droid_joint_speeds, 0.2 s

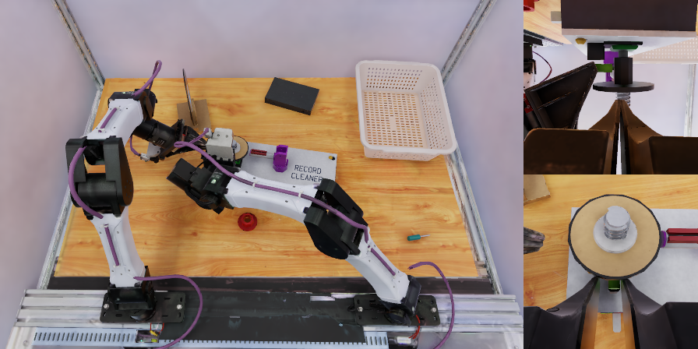R joints 65 133 113 -39 62 54, 347 111 126, 90 -17 -41, -16 -99 5, 21. L joints 2 118 92 -67 47 -85, 387 173 148, 0 -73 -68, 100 -1 1, 0. Camera -171 17 974, 50 1 -87, 1 -100 0

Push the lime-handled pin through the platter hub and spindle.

[0.03, -0.02, -0.05, -0.02, 0.02, 0.06, 0.75, 0.00, 0.00, 0.00, 0.00, 0.00, 0.00, 1.00]
